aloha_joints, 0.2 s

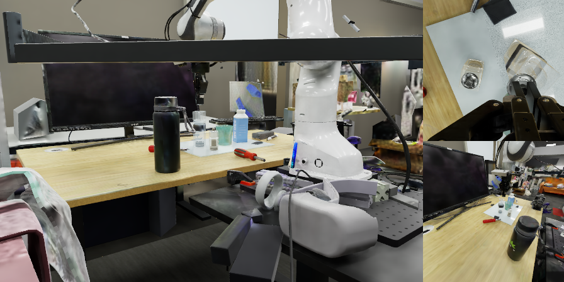R joints 26 13 -28 -120 10 131 98, 577 -11 200, 1 1 -100, 95 -31 0, 9. Camera -585 776 286, 80 -58 -18, -59 -81 0
[0.448, 0.220, -0.487, -2.090, 0.167, 2.286, 1.719, 0.10]

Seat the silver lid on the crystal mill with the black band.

[0.434, 0.289, -0.483, -2.025, 0.190, 2.275, 1.702, 0.00]
